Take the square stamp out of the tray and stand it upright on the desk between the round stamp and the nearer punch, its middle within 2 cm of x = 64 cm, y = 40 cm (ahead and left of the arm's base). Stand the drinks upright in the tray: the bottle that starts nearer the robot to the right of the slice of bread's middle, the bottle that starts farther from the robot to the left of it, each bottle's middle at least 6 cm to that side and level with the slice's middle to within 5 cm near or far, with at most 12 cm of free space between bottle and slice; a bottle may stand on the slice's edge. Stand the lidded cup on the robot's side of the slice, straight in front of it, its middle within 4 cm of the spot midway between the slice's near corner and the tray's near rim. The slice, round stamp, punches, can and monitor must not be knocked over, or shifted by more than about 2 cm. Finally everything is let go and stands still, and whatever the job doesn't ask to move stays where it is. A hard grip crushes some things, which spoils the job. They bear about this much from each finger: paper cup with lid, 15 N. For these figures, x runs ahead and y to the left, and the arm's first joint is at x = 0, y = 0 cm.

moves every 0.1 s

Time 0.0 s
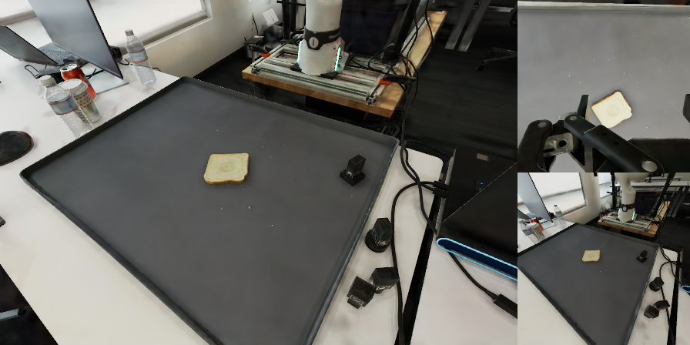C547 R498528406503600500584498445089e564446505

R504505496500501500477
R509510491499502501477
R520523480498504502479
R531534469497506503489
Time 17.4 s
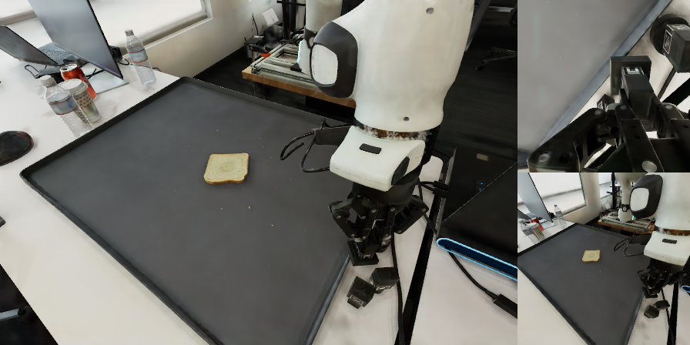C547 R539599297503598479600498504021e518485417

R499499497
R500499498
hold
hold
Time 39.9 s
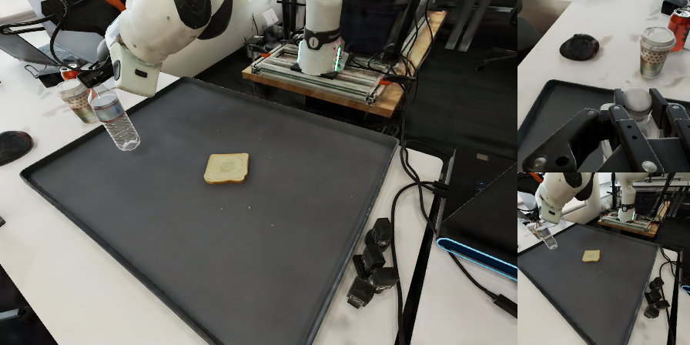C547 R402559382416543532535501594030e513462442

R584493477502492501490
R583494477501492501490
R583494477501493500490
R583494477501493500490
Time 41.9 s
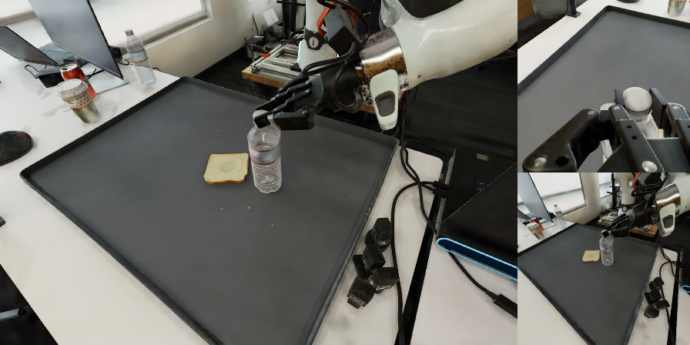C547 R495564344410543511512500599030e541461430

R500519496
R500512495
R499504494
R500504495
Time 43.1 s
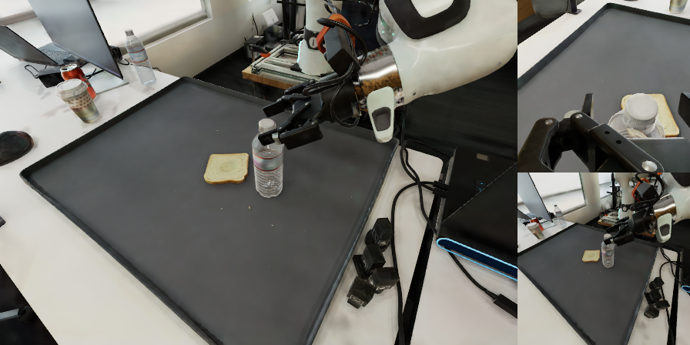C547 R495569343410542511512500599086e540464427

R501502500500500500507
hold
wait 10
R502494500
R504488500
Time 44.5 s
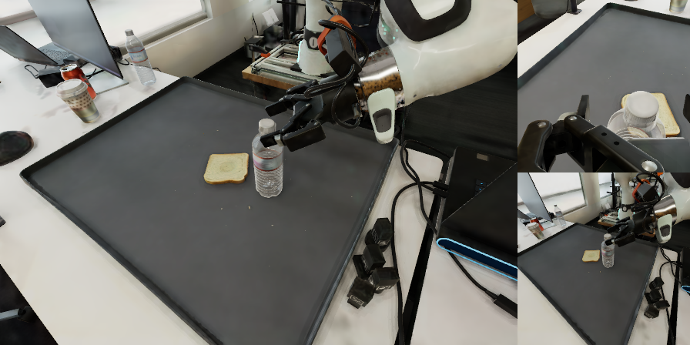C547 R496569342410541511512500599089e540464427

R507473500
R509459501
R496457510501501499500
R482460520502503498500
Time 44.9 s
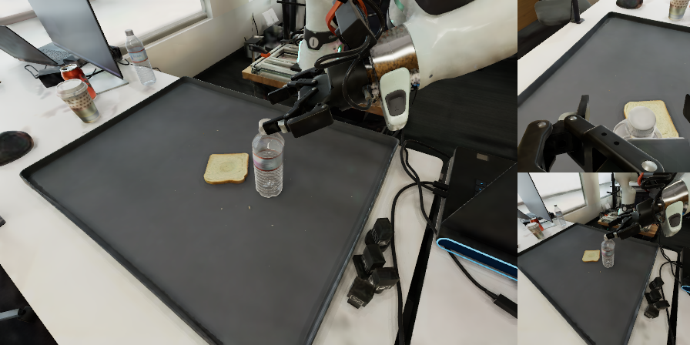C547 R497561341409540510512502599089e541462429

R458474533502505498500
R439487545503507498500
R427497551502507498500
R424503552502506497500
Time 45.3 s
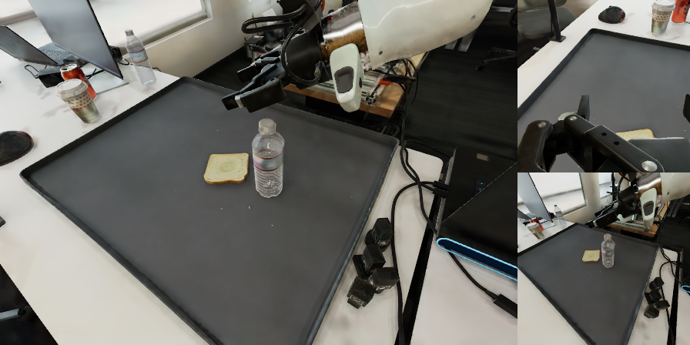C547 R479554351410539520522501598089e538457435

R425503550501505497500
R427501548501504497500
R429500546501504497500
R429499545501504497500
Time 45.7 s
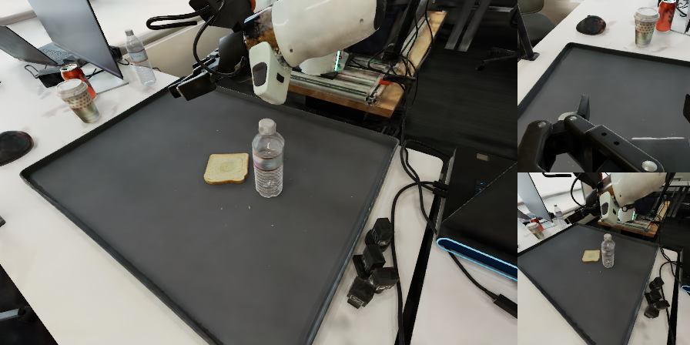C547 R455555365412538528530500595089e532455440

R430502544500504498500
R430505543500504498500
R430511542500504498500
R430515540500504497500
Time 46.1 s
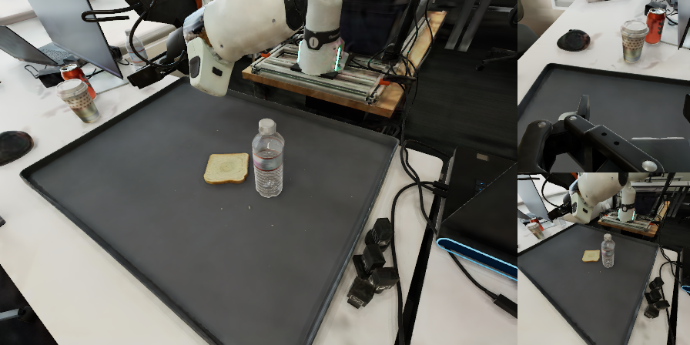C547 R433555378414537535538501593089e526455442

R430523538500504497500
R429528534501504497500
R427532531501505498500
R426536528500505498500
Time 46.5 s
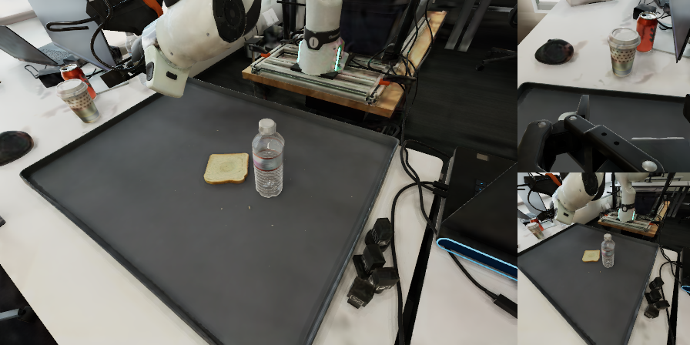C547 R413560392417537541545500590089e518459442

R424538527500505498500
R423539527500505498500
R425540527500505498500
R427541526500505499500
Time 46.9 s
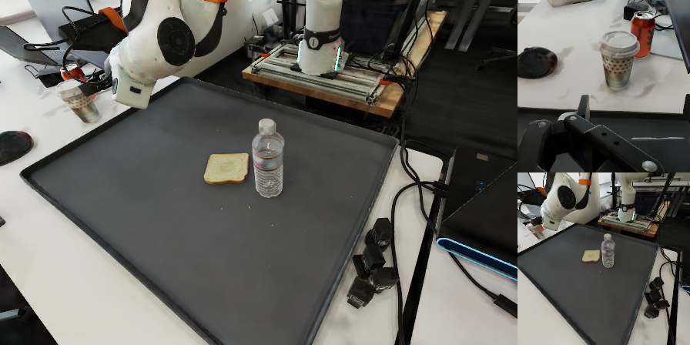C547 R394569401420537547551500586089e508467439

R432543525500505499500
R436545525500505499500
R441547524500505499500
R445549524499505498500
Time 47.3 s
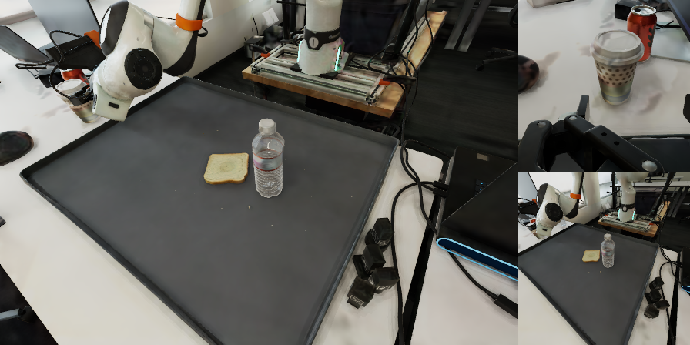C547 R375581413424536554558500581089e496481436

R452545521499504498500
R458542519499504498500
R468532512499503498500
R476524506499502498500
